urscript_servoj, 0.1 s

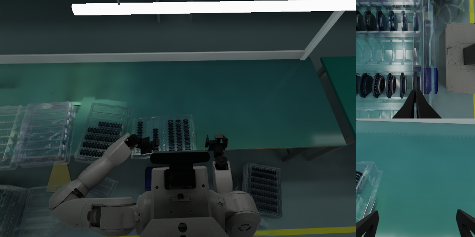R joints 30 -4 -3 125 -3 -27 1, 455 -247 129, 93 1 -37, 2 -100 3, 89. L joints 8 54 -37 -116 0 33 59, 394 146 80, 2 -53 -85, -100 -3 0, 3. Camera -17 19 1361, 44 -2 -90, -2 -100 2
servoj([0.5206, -0.0736, -0.0559, 2.1815, -0.0541, -0.4713, 0.0181]) # right
rq_move(2) # right
servoj([0.1438, 0.9480, -0.6506, -2.0221, -0.0071, 0.5689, 1.0253]) # left
rq_move(247) # left

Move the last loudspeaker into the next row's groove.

servoj([0.5235, -0.0734, -0.0557, 2.1791, -0.0539, -0.4669, 0.0181]) # right
servoj([0.1332, 0.9437, -0.6516, -2.0103, -0.0075, 0.5609, 1.0137]) # left
rq_move(255) # left
